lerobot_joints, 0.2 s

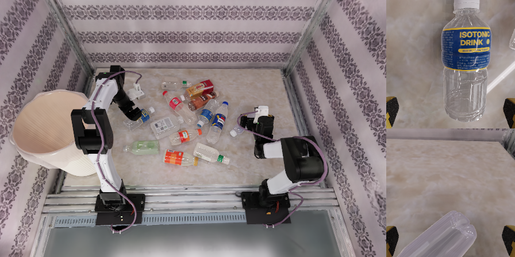R joints 5 88 19 46 10 1, 376 -305 82, 92 -11 -38, -9 -99 6, 93. L joints 0 112 94 -65 7 50, 402 289 105, 13 -11 -99, -76 -65 -3, 93. Camera -181 25 950, 49 -3 -87, -3 -100 2
{"right_j1.pos": 4.7, "right_j2.pos": 87.5, "right_j3.pos": 18.9, "right_j4.pos": 46.4, "right_j5.pos": 10.0, "right_j6.pos": 1.0, "right_grip.pos": 100, "left_j1.pos": 0.0, "left_j2.pos": 111.9, "left_j3.pos": 94.2, "left_j4.pos": -64.7, "left_j5.pos": 7.4, "left_j6.pos": 49.7, "left_grip.pos": 100}

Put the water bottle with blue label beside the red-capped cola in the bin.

{"right_j1.pos": 4.7, "right_j2.pos": 87.5, "right_j3.pos": 18.9, "right_j4.pos": 46.4, "right_j5.pos": 10.0, "right_j6.pos": 1.0, "right_grip.pos": 100, "left_j1.pos": 0.1, "left_j2.pos": 112.3, "left_j3.pos": 95.1, "left_j4.pos": -67.1, "left_j5.pos": 8.5, "left_j6.pos": 50.2, "left_grip.pos": 100}
